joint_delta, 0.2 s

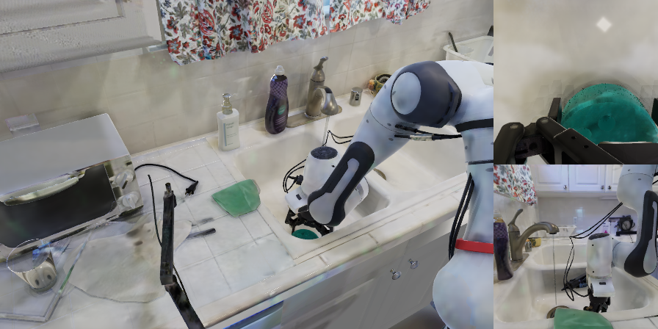R joints 5 43 13 -126 -31 167 -112, 467 202 21, -1 2 -100, -39 -92 -1, 88. Camera -280 407 957, 77 -1 -64, -1 -100 0

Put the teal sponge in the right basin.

R540486474481489514544500
